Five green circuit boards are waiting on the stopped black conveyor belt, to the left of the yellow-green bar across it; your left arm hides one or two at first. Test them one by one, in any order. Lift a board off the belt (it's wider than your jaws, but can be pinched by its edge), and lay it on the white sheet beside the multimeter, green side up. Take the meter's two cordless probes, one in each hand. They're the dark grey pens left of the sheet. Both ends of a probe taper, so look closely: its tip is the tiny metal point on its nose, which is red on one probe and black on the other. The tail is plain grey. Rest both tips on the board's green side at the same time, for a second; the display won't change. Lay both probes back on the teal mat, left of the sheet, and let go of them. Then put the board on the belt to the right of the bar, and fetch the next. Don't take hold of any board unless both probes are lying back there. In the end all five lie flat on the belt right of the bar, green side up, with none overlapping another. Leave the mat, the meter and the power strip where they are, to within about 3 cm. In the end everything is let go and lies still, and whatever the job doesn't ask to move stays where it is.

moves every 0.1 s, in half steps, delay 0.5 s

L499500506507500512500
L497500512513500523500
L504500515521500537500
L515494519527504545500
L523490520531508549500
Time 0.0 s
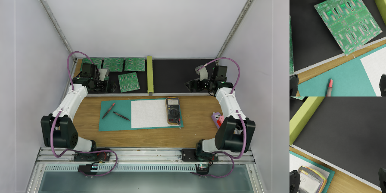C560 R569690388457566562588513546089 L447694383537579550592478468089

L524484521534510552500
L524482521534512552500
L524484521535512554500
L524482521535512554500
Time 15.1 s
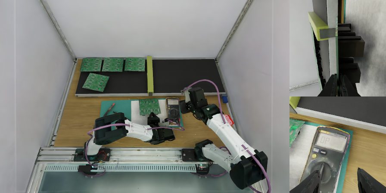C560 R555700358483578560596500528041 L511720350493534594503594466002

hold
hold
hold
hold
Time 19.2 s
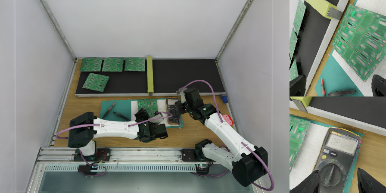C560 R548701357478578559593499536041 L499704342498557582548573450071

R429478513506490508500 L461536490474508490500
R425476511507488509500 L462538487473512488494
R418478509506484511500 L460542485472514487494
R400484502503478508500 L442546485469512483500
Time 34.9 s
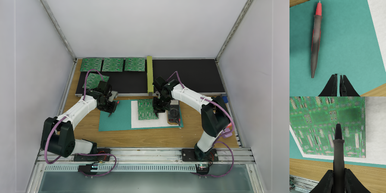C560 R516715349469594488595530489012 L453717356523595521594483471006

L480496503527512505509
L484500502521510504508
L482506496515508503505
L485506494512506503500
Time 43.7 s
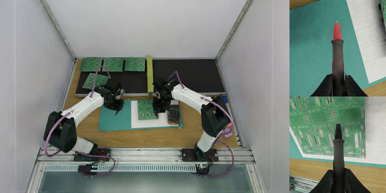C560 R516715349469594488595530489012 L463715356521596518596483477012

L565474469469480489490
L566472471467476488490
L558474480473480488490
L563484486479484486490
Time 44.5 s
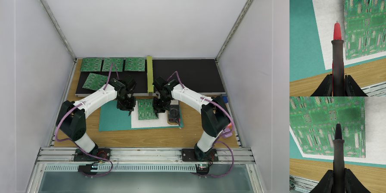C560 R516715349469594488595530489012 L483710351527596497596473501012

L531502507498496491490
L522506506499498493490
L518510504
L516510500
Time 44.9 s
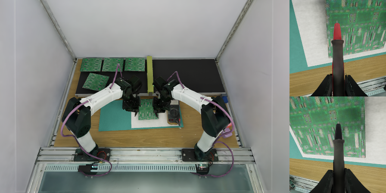C560 R516715349469594488595530489012 L490711349530595491595471509012

L512512496500500497490
L504512492497500500490
L494510489494500502490
L491508492
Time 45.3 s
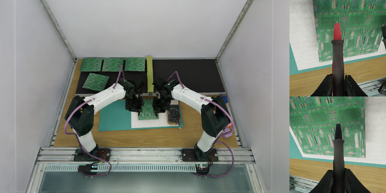C560 R516715349469594488595530489012 L493713350532594491595470511012

L489506493
L491506492
L491506492
L491506492
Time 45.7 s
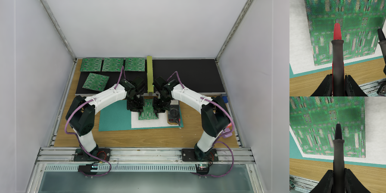C560 R516715349469594488595530489012 L495714350533594492594468511012

L489506493
L492504493
L495502494
L497500492
L498500494
L499500496
hold
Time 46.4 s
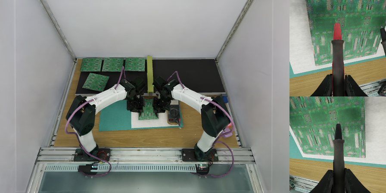C560 R516715349469594488595530489012 L495714350532594491594469511012

hold
hold
hold
hold
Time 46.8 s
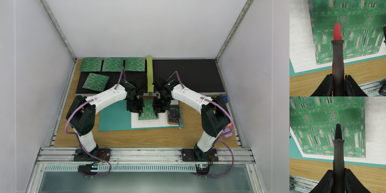C560 R516715349469594488595530489012 L494715349532594490595469511012

R498510504 L504508505
R495516507501500502490 L505516506503500498490
R493522508 L507522509
R495526507 L507524509
R497528505 L510520513505500496490
R498530504 L510518513506500495490
R500526500 L506514508505500496490
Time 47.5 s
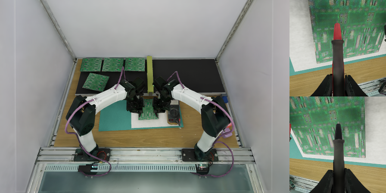C560 R516716349469594488595530489012 L494715349532594489595470512012

R502522496496500498490 L502510506504500499490
R503518498 L503504508
R502516499 L503504508
R500514500 L503504508
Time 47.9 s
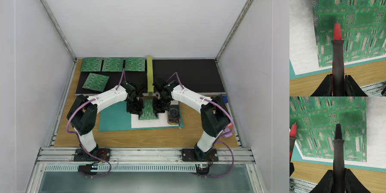C560 R515717350468594490594531490012 L494718348531594488595471512012

R500514500 L503504508
R500514500 L503504508
R500514500 L503504508
R500514500 L503504508
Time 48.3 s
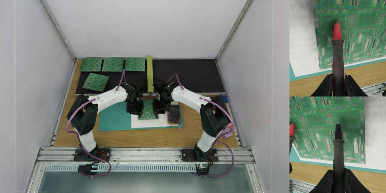C560 R516719349468594489594531490012 L494719348531594488595470512012

R500512500 L503504508
R502510499 L503504508
R500504500 L503504508
R500504500 L505504506
R500504500 L503504508
R500504500 L503504508
R500504500 L503504508
R500504500 L503504508
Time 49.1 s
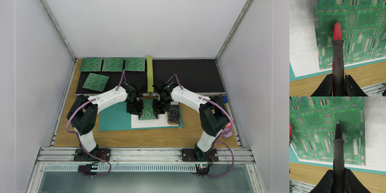C560 R516720349468594488594531489012 L494719348531594488595470512012

L503504508
R502504499 L503504508
L503504508
L503504508
L503504508
L503504508
L503502508
L503502508
L503504508
L503504508
L503502508
L503504508
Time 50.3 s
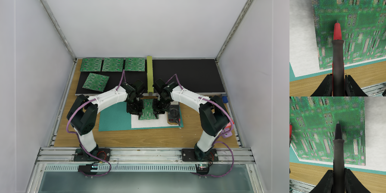C560 R516720349468594488594531489012 L494719348531594488595470512012

L503502508
L503502508
L494490502501500502490
L483476495499500506490
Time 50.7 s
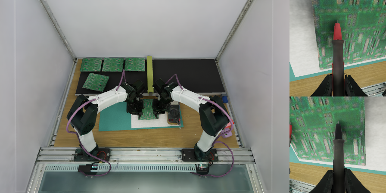C560 R516720349468594488594531489012 L494719348531594488595470512012

L474458500503502508490
L462440504507502509490
R507490492498500494490 L450436524525506509490
R512476483495500491490 L443434544541510503490
R507458492501500489490 L431444549548512503490
R498440501507500487490 L420464540549514507490
R472438522521500488490 L414482532544514511490
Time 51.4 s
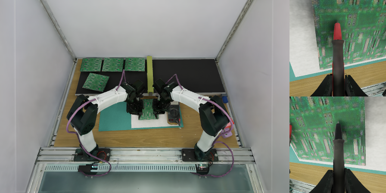C560 R516720349468594488594531489012 L493719348530595488595471512012

R443442537536498494490 L416486533543516512490
R440454537539498498490 L434482532539516510490
R436464535540498496490 L430478534541516511490
R434464539543498497490 L422478533544518511490
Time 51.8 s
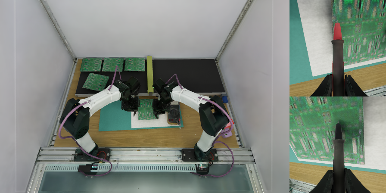C560 R516719349470594487595529489012 L485713352528596501596472505012

R440460540540498499490 L431480529539514510490
R429460536544496498490 L424478529540514512490
R424458537549496497490 L425480531543518512490
R433458535543498499490 L439482525536514510490
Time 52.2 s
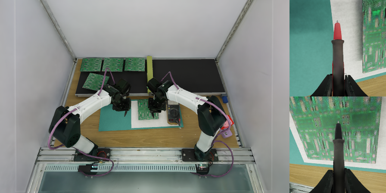C560 R510716350475597495597525494012 L473714354524596514597477496012

R422456533547496499490 L437478529539516508490
R416454536550496496490 L443472537543520507490
R430452537544498498490 L456476532537518504490
R419452533547494499490 L452476536541516506490
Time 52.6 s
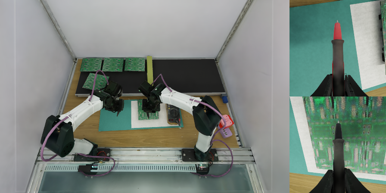C560 R502718352479598506598521502012 L462715356521594527598482488012

R418450531550494499490 L457478542545518505490
R423446535547494501490 L463482537539516505490
R414450532548494503490 L463496534535512506490
R410450528548492506490 L475506533532512505490
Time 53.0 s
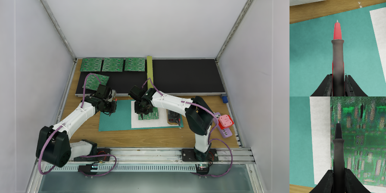C560 R492719353484597520598514511012 L450716358518590539598488482012

R408450532549494507490 L474518525528510506490
R417470524543492507490 L477522516522506506490
R434482519538492506490 L487512516518506504490
R446486519532494505490 L496510514514506502490
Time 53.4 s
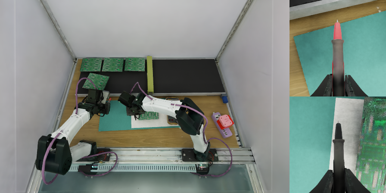C560 R482721354487594533598508518012 L441718361517585550597494477012

R454480519531496507490 L496506514511504501490
R463476514525496506490 L497502510506504501490
R470472511522498506490 L499498506
R477472510519498505490 L501492504503502500490
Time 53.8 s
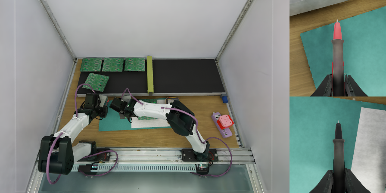C560 R472725354486589544597503524012 L437725360515583554597499475012

R482472509517498505490 L502494503
R486474508515498503490 L502492503502502499490
R489478506514498502490 L503494500
R491478505514498502490 L503494500
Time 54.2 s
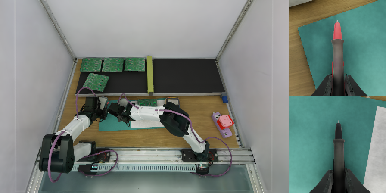C560 R468731355486586549596500527012 L435729359515583555596500474012

R497476502513500500490 L503494500
R501474502509500498490 L504490505
R500470503510500500490 L503486508
R498468504510500500490 L503484510
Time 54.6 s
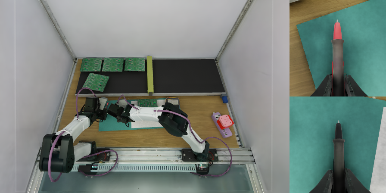C560 R467733355485585550596500527012 L435730358514583554596500474012

R498468504510500500490 L502486509
R498468504510500500490 L502486509
R498468504510500500490 L502486509
R498468504510500500490 L501488507
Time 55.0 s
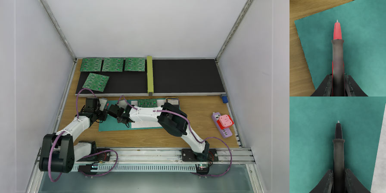C560 R467734355486586550596500528012 L435731357514584553596500474012

R498468504510500500490 L501492507
R497470502508500501490 L499492506
R497472502507500502490 L499494506
R495474504 L499494506
R495474504
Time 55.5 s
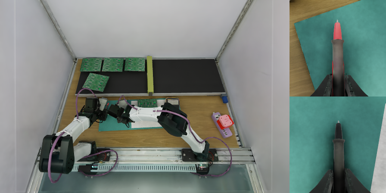C560 R467734355486585550596499528012 L436730358515583554596500473012

R495476504
R494478502
R494486502 L500504497
R496496501 L500504497
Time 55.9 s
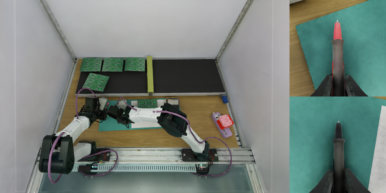C560 R468734355488584553596496528012 L436729358515582555596500473012

hold
R497502502
R497502502
R497502500
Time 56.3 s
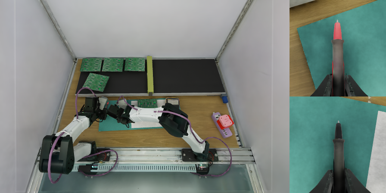C560 R468731355487583554596498528012 L436729359515582555596500473012

R497502500
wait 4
R498504501
R500504500
R500504500
R500506500
R500506500
R500514500 L499510498497498500490
R500522500 L499518498
R500528500 L499524498
R500536500 L498526501
R502542499 L500522503
R506546498 L500520503
R509544495498500494526 L499510506506500501526
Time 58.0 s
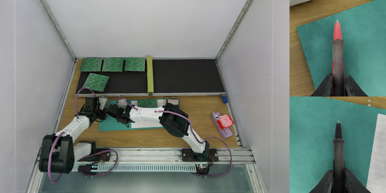C560 R467730355486583554596498528012 L436730358515583554596500473012

R512540496497500492526 L498504504506498501526
R513538494497500492523 L498502504506498501523
R513538494497500492500 L497504500
R513536494498500494500 L496504498
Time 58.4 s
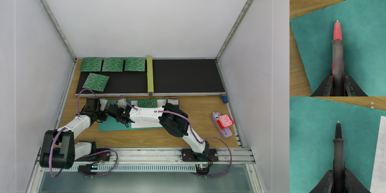C560 R466730356484582555596500527012 L436733358515584552596499473012

R513536494498500494500 L496506498
R513532494498500494500 L499504498
R524510491502496483500 L493494495499504508500
R530482489506492475500 L490484487496508514500
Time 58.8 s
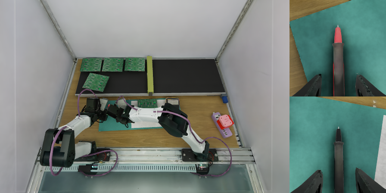C560 R465731356484582555596500527037 L436734359515583553596500473037

R538444490513484465506 L486462488500514523505
R545416490519478457506 L484438492505522529505
R538390493527474456508 L483412514515526532507
R536372494529472457505 L483398526522528534500
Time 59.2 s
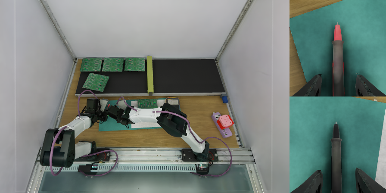C560 R466734355486583554596499528037 L436735358515583553596500473037

R529366498533472464509 L483402536526528533506
R526374500535472470506 L482410539529528533500
R521398501527478479500 L486434531521522527500
R523414500528478481505 L488442533521524527505
